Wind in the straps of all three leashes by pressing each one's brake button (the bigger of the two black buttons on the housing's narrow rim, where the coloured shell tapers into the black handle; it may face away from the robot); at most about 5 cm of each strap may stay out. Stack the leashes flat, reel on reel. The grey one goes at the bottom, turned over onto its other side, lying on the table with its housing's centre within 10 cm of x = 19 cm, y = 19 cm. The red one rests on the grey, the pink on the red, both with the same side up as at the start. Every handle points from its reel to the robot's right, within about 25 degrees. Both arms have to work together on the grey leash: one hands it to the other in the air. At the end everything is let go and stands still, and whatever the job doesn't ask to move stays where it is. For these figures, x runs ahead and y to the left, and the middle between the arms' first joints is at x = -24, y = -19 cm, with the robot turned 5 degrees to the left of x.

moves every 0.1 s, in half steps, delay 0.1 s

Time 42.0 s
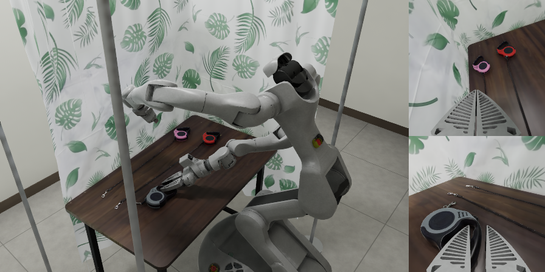C534 R449816603415553503504500600034e602763627 L439766672518577561571533438000e466658561

hold
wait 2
R513486501
R529472499
R539470499
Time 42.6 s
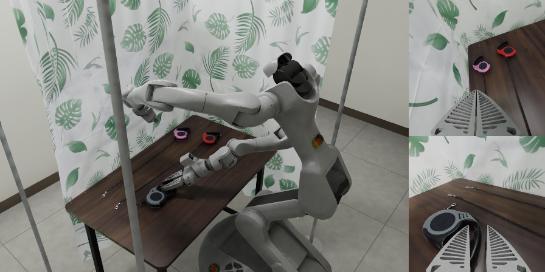C534 R450814603415553504505501600035e603763627 L439766672518577561571533438000e466658561

R540472498
R544452495499490506506
R545434494499482513506
R532460496501488509500
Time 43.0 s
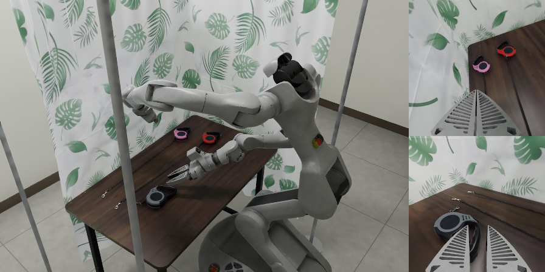C534 R457804603413549501501501600038e610764629 L439766672518577561571533438000e466658561

R515492497
R503500498
hold
hold
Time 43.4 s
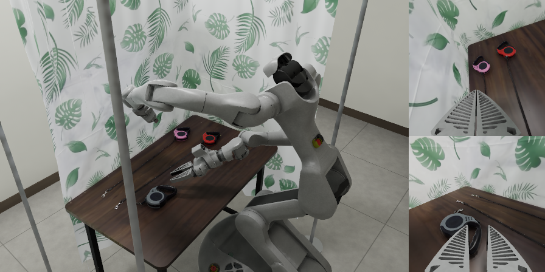C534 R460801603412547498498500600040e614764634 L439766672518577561571533438000e466658561

R496496505e500500500
R488486524500502503500e499500496
R474474553498504504500e496500491
R469466580498506504500e494500485
R470462606501508504500e493500480
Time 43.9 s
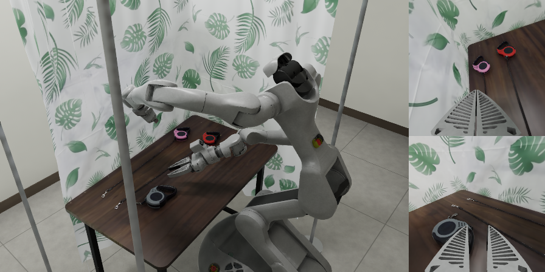C534 R456797611411545500500501600040e614764633 L439766672518577561571533438000e466658561

R481466630501512504500e495498479
R495474652500514500500e496498478
R516486671500516497500e495498476
R544500686500520493500e500498476
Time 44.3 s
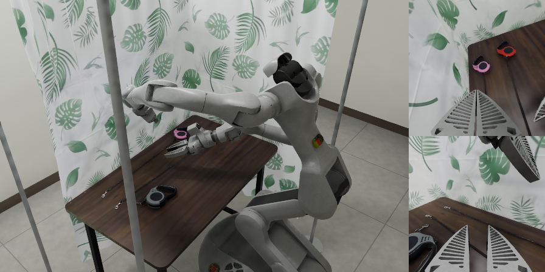C534 R453790641410543509509499600040e612764629 L439766672518577561571533438000e466658561

R573518692497522490500e504496478
R599530687495522486500e505496479
R625540679495524484500e509496481
R643546663493526483500e511496482
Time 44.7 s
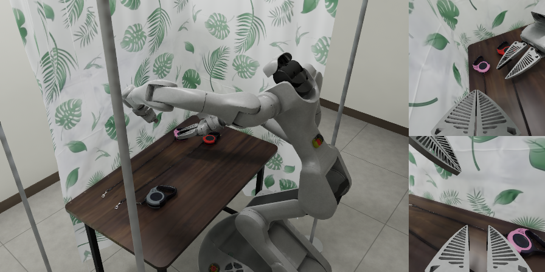C534 R469793683416549523525498597040e613763626 L439766672518577561571533438000e466658561

R655550642490526483500e513496483
R656548616490524483500e514496485
R647542591491522484500e515496487
R627534566491518487500e513496488
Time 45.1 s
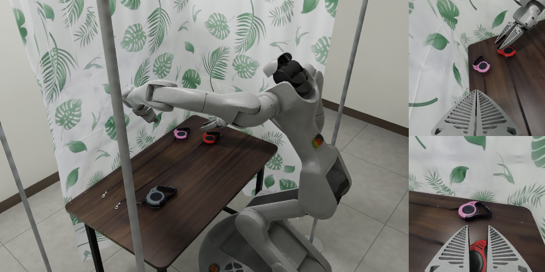C534 R499801713428560535542498591040e615763623 L439766672518577561571533438000e466658561

R598526543491514491500e510498490
R560514521495510496500e507498493
R525508504e504498495
R507504500
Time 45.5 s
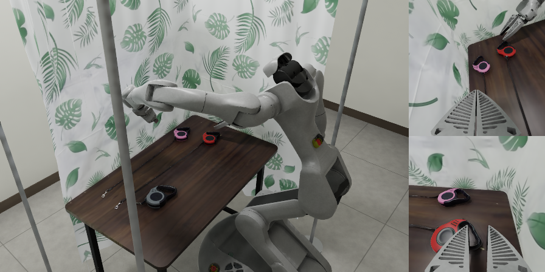C534 R516805721434564538549499587040e617762622 L439766672518577561571533438000e466658561

hold
hold
hold
hold
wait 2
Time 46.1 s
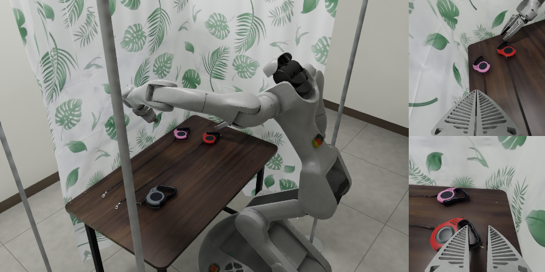C534 R517806721434565538550499587040e617762621 L439766672518577561571533438000e466658561

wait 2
R488516501500496500500
R478530501500492500500
R477526502500492500500
R481522504
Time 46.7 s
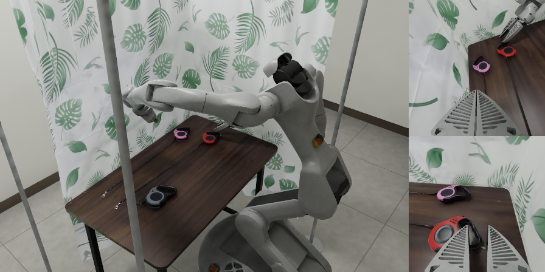C534 R515810721434565536548499588040e617763623 L439766672518577561571533438000e466658561

R484518505
R487516502
R487514502
R487512499
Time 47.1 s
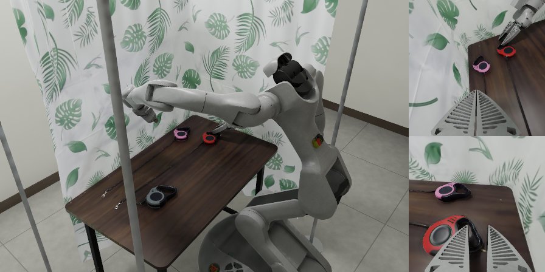C534 R513814722433565536547499588040e615763624 L439766672518577561571533438000e466658561

R489506498
R489506498
R489506498
R489508498
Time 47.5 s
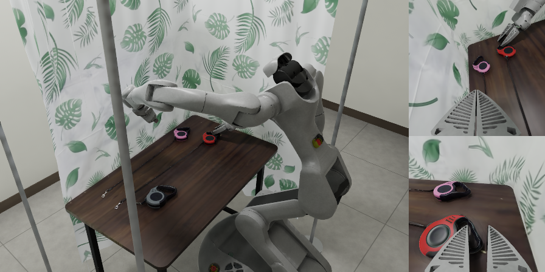C534 R512816723433565536547499588040e614763624 L439766672518577561571533438000e466658561

R489506498
R490502497501498502460
R492500496501498502460
R495500496500500500481
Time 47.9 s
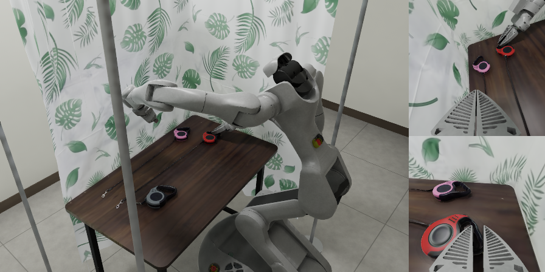C534 R511817723433565536547499588015e614763624 L439766672518577561571533438000e466658561

R496502495500500500490
R496502495500498500490
R496502495500498500490
R496502495
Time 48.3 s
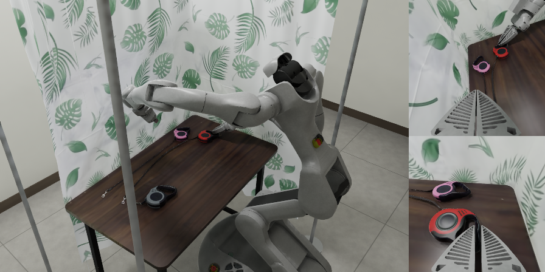C534 R511817723433565536547499588010e614763624 L439766672518577561571533438000e466658561

R498502497
R498500497
hold
hold
hold
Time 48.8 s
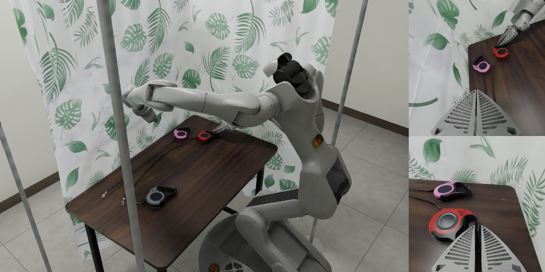C534 R510817723433565536546499589010e614763624 L439766672518577561571533438000e466658561

hold
R499472491505494504490
R496444481510490510490
R495448484509492509490
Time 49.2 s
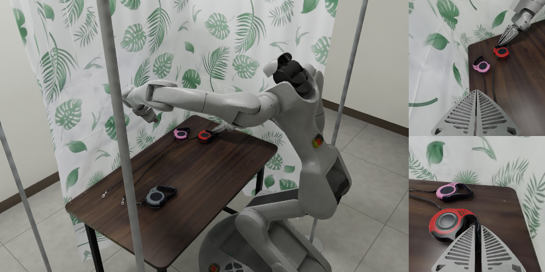C534 R510813721431563535544499590010e615763623 L439766672518577561571533438000e466658561

R491468481510490510490 L525506514497502500500
R481476477513488515490 L550514528493506500500
R481480474512486516490 L563516536492508499500
R480486473511486515490 L563514539492508499500
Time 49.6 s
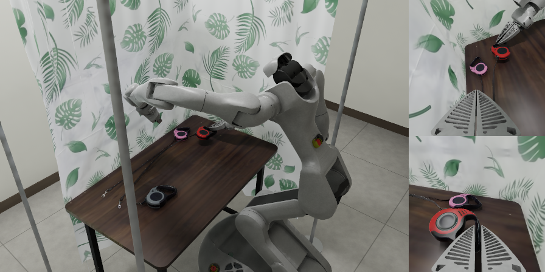C534 R506806717423554533537495593010e621761619 L444768675520579559570531435000e467657564

R475484469513486515490 L564518537492508499500
R471484464513486515490 L565520535492508499500
R467484462515486517490 L565522535489506498500
R467484462516484518490 L566524536489508498500e511514542
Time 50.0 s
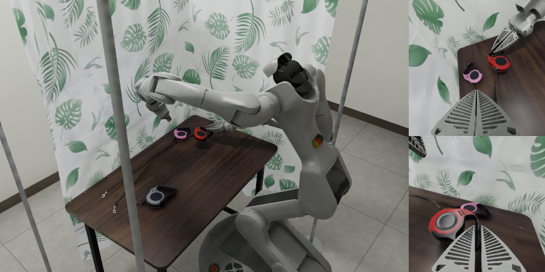C534 R501803710414543529528490596010e625760616 L456771683523582553566527430000e470657573

R471486467513486515490 L558522532492508499500e509518536
R470484465513486515490 L544540523492504499500
R467480465513486518490 L535540524493504500500
R470482470512488516490 L532536524494504499500
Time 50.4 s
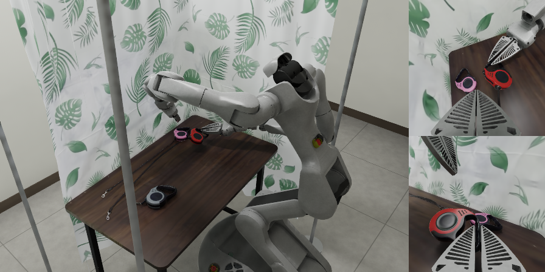C534 R494800702408530523519483597010e627760616 L466776689525584547563522426000e472660581

R482484486507494510490 L521522512
R485484489506494508490 L513522508497502500500
R483484487507494510490 L507522510
R482484486507494510490 L509524509497502500500
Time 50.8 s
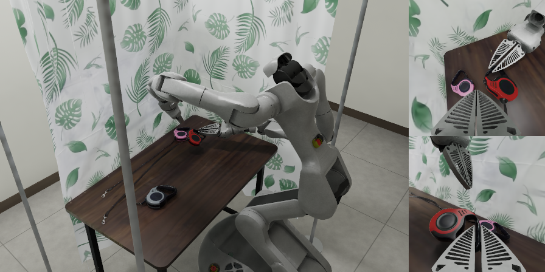C534 R491799697405523519514479597010e627760617 L470781692526585545562521424000e474663586

R484484492506494508490 L507520507
R486486495505496506490 L507514507
R488486494505496506490 L506512505
R491486494504498505490 L502510506498502501500
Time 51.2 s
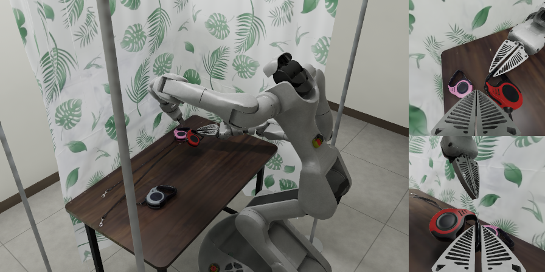C534 R488798695403519516511476596010e626760619 L471785693527586544562519424000e475666589

R490488497504498505490 L502510506
R490488497504498505490 L504510505e500516503
R490488497504498505490 L504510505e498516501
R494488499 L499510498
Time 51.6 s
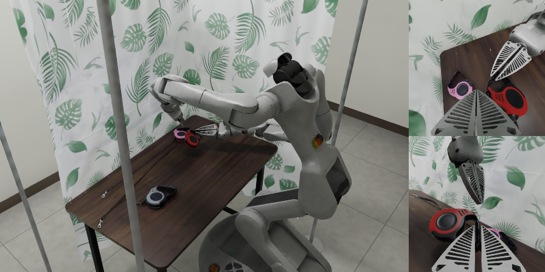C534 R487797693402517514510475596010e626761620 L472786695527586543561520423000e476668590

R497490502 L498504497
R498492504
R498492504
R498492504
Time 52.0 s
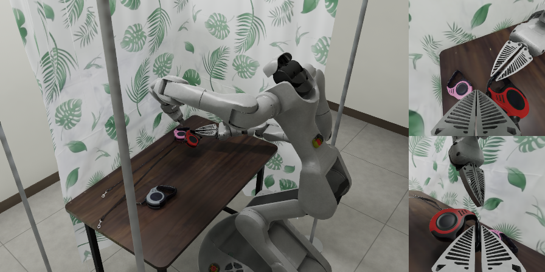C534 R487797693402516514509474596010e625761620 L472787695527586543561519423000e475669590

R498494504
R500496503
hold
hold
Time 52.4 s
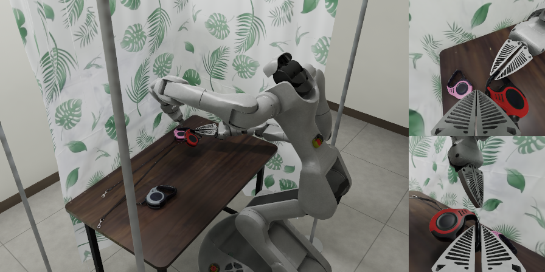C534 R486796693402515514510474596010e625761620 L472787695527586543561519423000e475669590

hold
L502502499
L506506498499498498500
L506508498
L508506497
L510508497502496499500
